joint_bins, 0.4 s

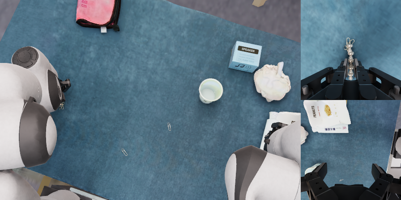R joints 1 -40 1 -154 1 113 44, 331 -237 314, 0 1 -100, -100 -3 0, 85. L joints 8 14 14 -154 -15 166 136, 358 415 23, -3 -1 -100, -57 82 0, 11. Camera 155 6 1258, 22 8 -97, 32 -95 0

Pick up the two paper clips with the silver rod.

128 128 128 128 128 128 128 255 128 128 128 128 128 128 128 80
